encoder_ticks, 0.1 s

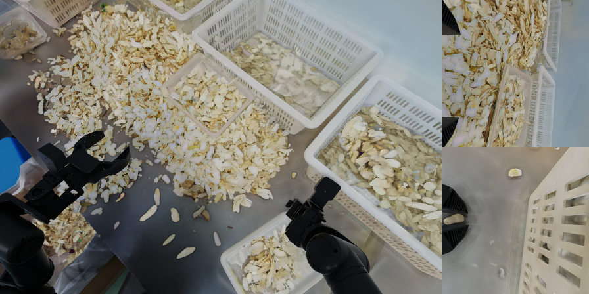R joints 68 -121 -46 -100 -142 17 -43, 524 -350 16, 41 -11 -90, -26 -96 -1, 13. L joints 3 7 10 -157 16 77 -3, 471 227 186, 95 -14 -29, -14 -99 2, 94. Camera 312 -155 815, 36 15 -92, 38 -93 0
2822,671,1524,910,429,2237,1558,13,2078,2130,2159,260,2225,2923,2010,94

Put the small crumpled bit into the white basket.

2808,685,1522,894,426,2245,1544,8,2078,2130,2159,260,2225,2923,2010,94
